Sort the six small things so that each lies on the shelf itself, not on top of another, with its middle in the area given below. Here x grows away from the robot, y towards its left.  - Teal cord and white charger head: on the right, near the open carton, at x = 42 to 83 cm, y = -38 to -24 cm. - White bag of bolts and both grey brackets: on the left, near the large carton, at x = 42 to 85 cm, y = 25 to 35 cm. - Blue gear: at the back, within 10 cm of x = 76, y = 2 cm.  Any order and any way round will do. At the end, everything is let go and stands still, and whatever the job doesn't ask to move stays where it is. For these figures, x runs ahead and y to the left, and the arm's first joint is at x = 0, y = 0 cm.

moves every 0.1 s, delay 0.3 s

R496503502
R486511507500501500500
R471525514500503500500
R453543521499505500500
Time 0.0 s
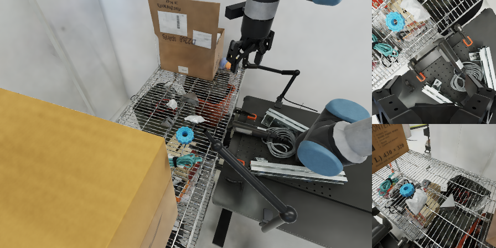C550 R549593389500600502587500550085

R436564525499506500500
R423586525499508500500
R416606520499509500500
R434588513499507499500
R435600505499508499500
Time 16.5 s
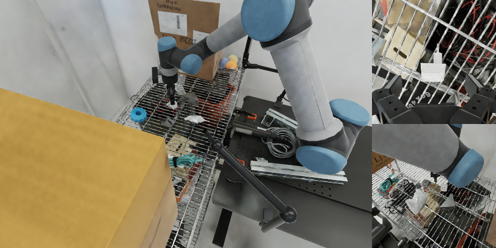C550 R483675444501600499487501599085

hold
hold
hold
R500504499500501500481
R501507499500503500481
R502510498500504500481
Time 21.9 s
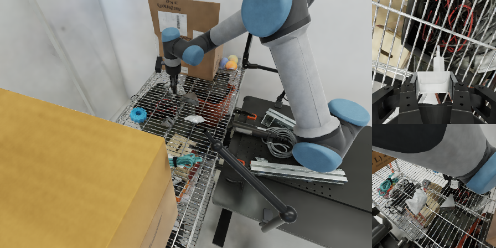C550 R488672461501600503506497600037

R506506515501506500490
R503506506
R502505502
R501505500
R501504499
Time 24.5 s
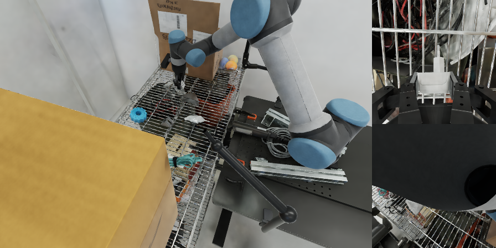C550 R493683479502600508531491595037

R500503499500500500530
R500502500500501500514
hold
hold
hold
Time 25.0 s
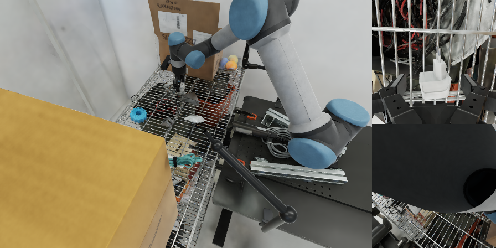C550 R493685479503600508531491595074

hold
hold
hold
hold
R499492501
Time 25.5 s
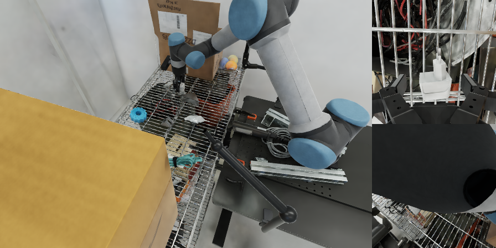C550 R493685479503600508532491594074

R499485501
R500468501
R499451501
R500456501
R499465501
R500477500
R499486500
R499491500
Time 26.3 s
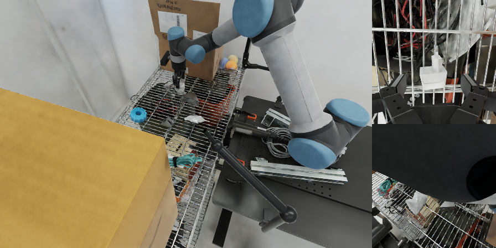C550 R493677479503600508532492594074

R499493501
R499495501
R499496501
hold
hold
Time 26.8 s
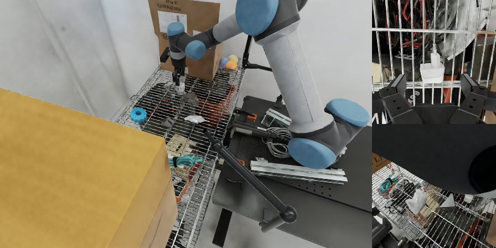C550 R493673479503600508532491594074

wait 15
R505502494500501500500
R515505479500505500500
R528508460500509500500
R540508443500514500500
R546508435500515500500
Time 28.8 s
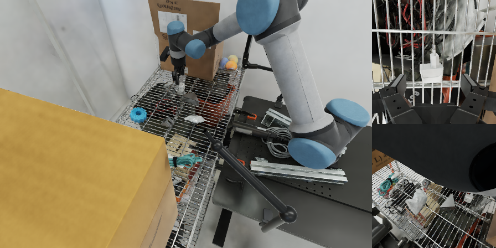C550 R493672479503600508532491594073

R542505441500514500500
R531502457501510500500
R520500473501506500500
R511498486501504500500
R506497494
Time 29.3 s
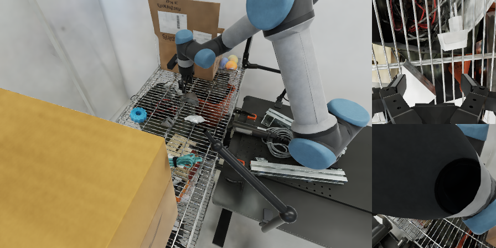C550 R503676466504600507542492590073

R503496498
R501496499
R501496500
R500497500
R500498501
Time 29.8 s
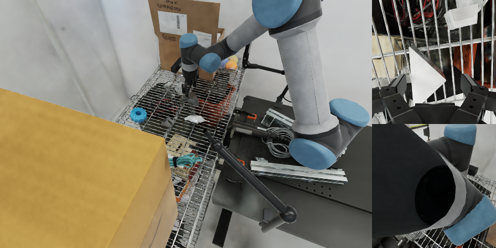C550 R508677459505600507547492588073

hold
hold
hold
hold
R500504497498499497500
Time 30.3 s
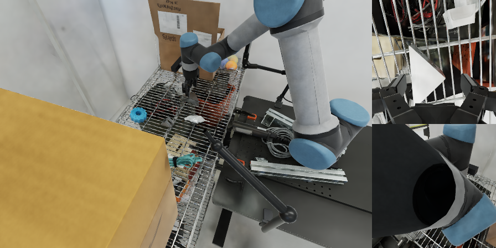C550 R508676459504600508548491587073

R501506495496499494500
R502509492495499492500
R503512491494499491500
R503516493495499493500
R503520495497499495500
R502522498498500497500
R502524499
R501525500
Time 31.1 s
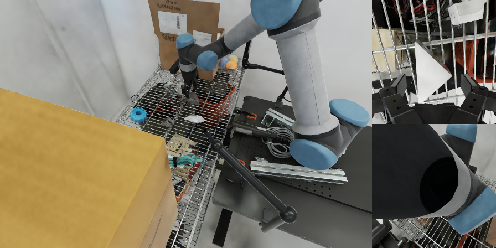C550 R509677457511599504546491588073

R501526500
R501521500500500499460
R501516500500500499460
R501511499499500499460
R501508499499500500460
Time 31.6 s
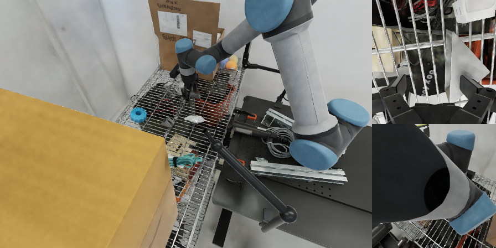C550 R509683457513599503546491588074

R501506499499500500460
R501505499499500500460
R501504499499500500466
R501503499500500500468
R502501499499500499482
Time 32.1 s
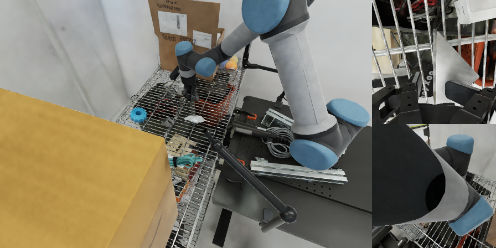C550 R509686457513599503546491589033

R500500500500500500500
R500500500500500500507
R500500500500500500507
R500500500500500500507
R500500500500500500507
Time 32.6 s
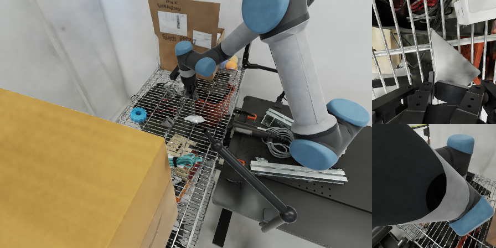C550 R509685458513599503546491589000

hold
hold
R500495500500500500540
R500491500500500500540
R500485500500500500540
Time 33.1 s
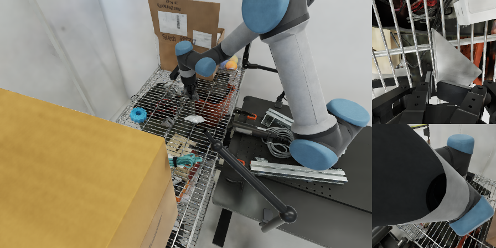C550 R509685458513599503546491589007

R500478500500500500540
R499474503499499500540
R499472506498498499537
R499474511496496498527
R500476516495494498526
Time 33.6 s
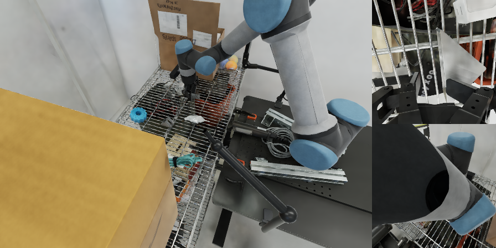C550 R509684457513599503546491589037

R500481516495494498512
R500486515495495498500
R500491512496496498500
R500495510497497499500
R500498508497497499500
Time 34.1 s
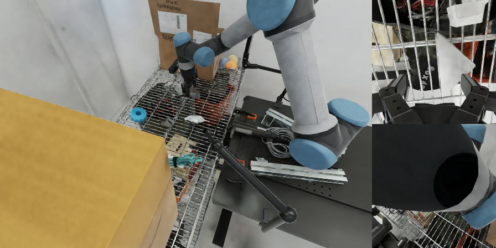C550 R509677460515599499542494591074

R500499507497498499500
R500499506497498499500
R500500505
R500500505
R501500505498499499500
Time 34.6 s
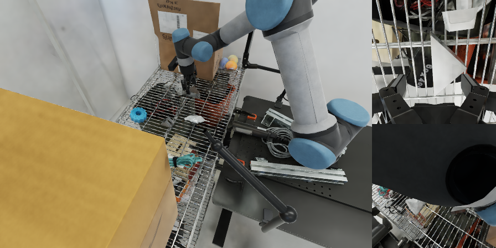C550 R509675463517598497538496592074

R501500505
R501500505498498499500
R501500505
R501500505
R501500505498498499500
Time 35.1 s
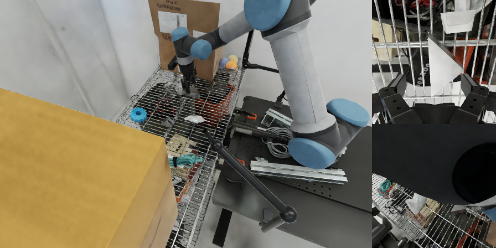C550 R509675464518598495537498593074

R501500505
R501500505
R501500504
R501500503
hold
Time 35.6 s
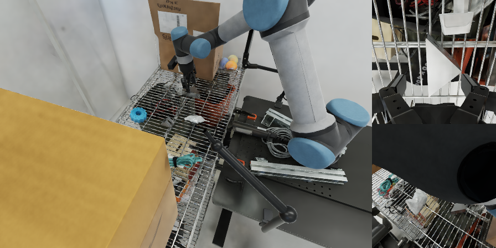C550 R509675465519598494535499594074

hold
hold
hold
hold
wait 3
R502504503502499499511
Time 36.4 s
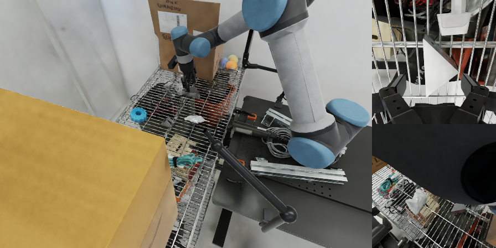C550 R509675466519598493535500594074

R504507506505498498511
R505511508507497497511
R506514508508497497510
R505518506506497497500
R503521504504498498500
R502520502
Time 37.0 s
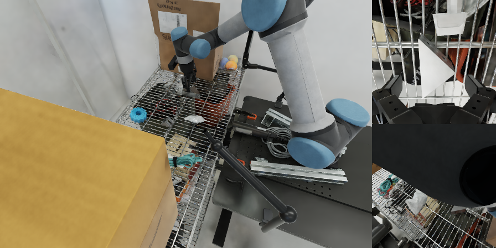C550 R510676468521598497534496594085

R501522501
R501523500
R500521499
R500516499500500500460
R500511499500500500460
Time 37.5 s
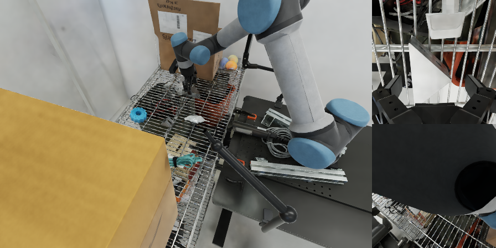C550 R511682470522597501532491594085

R500507498500500500460
R500504498500500500460
R500502498500500500460
R500501498500500500460
R501500498500500500460
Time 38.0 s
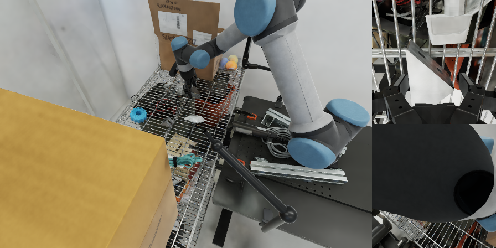C550 R511686470522597501532491594062

R501500498500500500460
R501500498500500500460
R501500498
R501500498
R501500498
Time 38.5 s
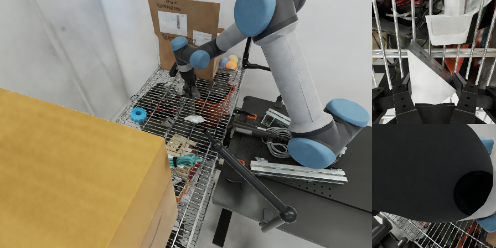C550 R511686470522597502532491594052

R501500498
R501493498
R501486498
R501474498
R500464499
R500456499
R499451500
R499460501
R499470501
R498480501
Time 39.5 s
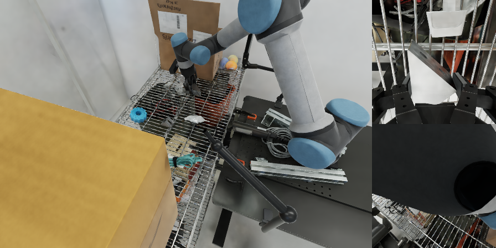C550 R511681469523597501532492595052

R498487501
R498490501
R498492501
R498493501
R499495501
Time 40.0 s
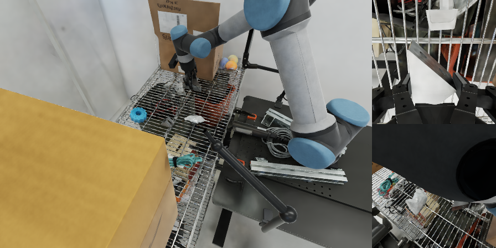C550 R511673469523597501532492595052

R499497500
hold
hold
hold
R500502500
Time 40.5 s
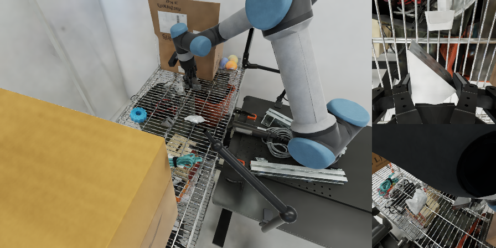C550 R511671470522597502532491594052

R500502500
R500502500
R500502500
R501502500
R501502500
R501502500
R501502500
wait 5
R495501495
R481502482499501501490
R459503462499503503490
R434504436499505505490
R412505408498507506490
R425504420498506505490
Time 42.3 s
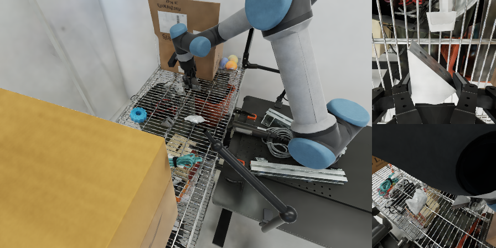C550 R510671468522597501532491594052

R415504398497508505490
R437503421497506504490
R427504395496507504490
R420504368495509505490
R435503388496507504490
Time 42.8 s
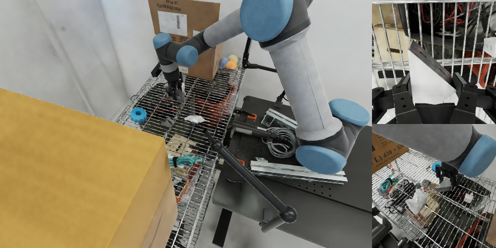C550 R489673445517598498538495592052

R432503363495509503490
R452502396496506502490
R451502375494508501490
R465501404496506501490
R464501383494507500490
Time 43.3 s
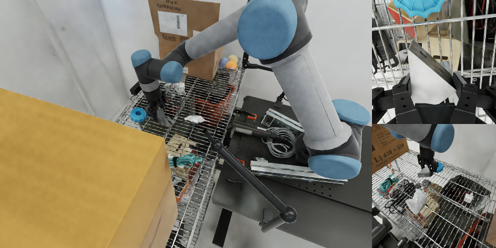C550 R469675412513599493545501589052

R468500370494507499490
R475500394495506499490
R480500390495506499490
R485499401495505499490
R490499418496504499490
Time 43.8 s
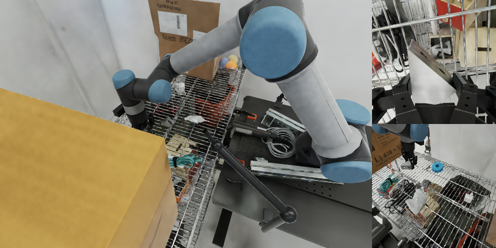C550 R458675378512598487552505585052

R493499441497503499490
R496499463
R498499480
R498499489
R499499494
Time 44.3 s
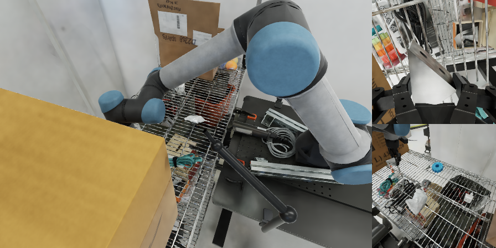C550 R455675352512598482556508583052

R499499497
hold
hold
hold
hold
